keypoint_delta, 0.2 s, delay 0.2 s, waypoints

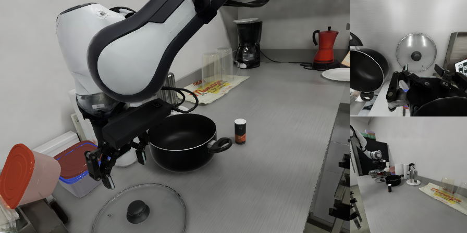R -152 322 370, 0 100 -1, -63 0 -78, 88. Camera 483, -6 45 89, 99 13 0

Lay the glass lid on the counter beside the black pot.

R499502500496500496502500503
